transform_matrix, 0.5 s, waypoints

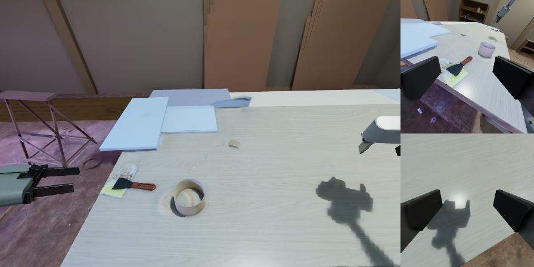R 711 -613 187, 35 -33 -88, -35 -92 20, 88. L 637 430 143, 37 -87 -33, -87 -45 21, 88. Base. Camera 302 -2 578, 80 1 -60, 0 -100 -2
right matrix: 0.870 -0.345 0.352 0.711 -0.232 -0.917 -0.326 -0.613 0.435 0.202 -0.877 0.187; gripper: 0.088
left matrix: 0.328 -0.871 0.366 0.637 -0.214 -0.445 -0.870 0.430 0.920 0.207 -0.332 0.143; gripper: 0.088
base: 0.000 0.000 0.000

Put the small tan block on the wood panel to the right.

right matrix: 0.757 -0.287 0.588 0.906 -0.089 -0.935 -0.343 -0.375 0.648 0.207 -0.733 0.143
left matrix: 0.328 -0.871 0.366 0.637 -0.213 -0.446 -0.870 0.431 0.920 0.207 -0.331 0.143
base: 0.000 0.000 0.001
